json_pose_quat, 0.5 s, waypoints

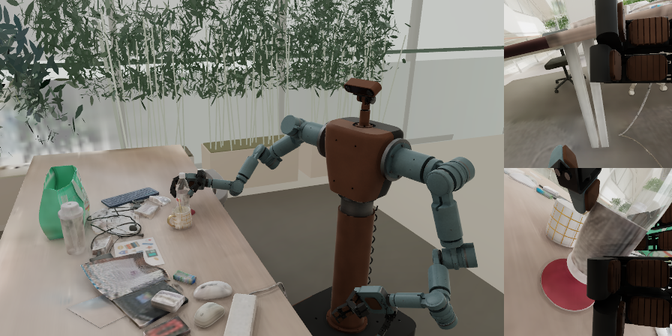R 526 -591 103, 58 65 -50, -68 72 15, 50, tips -68 -70 109, -85 -133 118, -60 -143 115, -14 -82 62, 5 -92 53. L 364 363 -104, 82 33 -47, 33 -94 -9, 147, tips -81 47 121, -118 210 87, -92 222 82, -12 82 61, 8 92 53. Base. Camera 1380 1142 927, -55 -76 -34, -81 59 0
{"right": {"position": [0.526, -0.591, 0.103], "rotation": [0.438, -0.283, 0.817, 0.245], "gripper": 0.050, "thumb": [-0.068, -0.070, 0.109], "index": [-0.085, -0.133, 0.118], "middle": [-0.060, -0.143, 0.115], "ring": [-0.014, -0.082, 0.062], "little": [0.005, -0.092, 0.053]}, "left": {"position": [0.364, 0.363, -0.104], "rotation": [0.124, -0.848, -0.123, -0.500], "gripper": 0.147, "thumb": [-0.081, 0.047, 0.121], "index": [-0.118, 0.210, 0.087], "middle": [-0.092, 0.222, 0.082], "ring": [-0.012, 0.082, 0.061], "little": [0.008, 0.092, 0.053]}, "base": [0.000, 0.000, 0.000]}

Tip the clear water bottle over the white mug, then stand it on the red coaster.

{"right": {"position": [0.524, -0.591, 0.081], "rotation": [0.436, -0.281, 0.818, 0.250], "gripper": 0.029, "index": [-0.084, -0.133, 0.118]}}
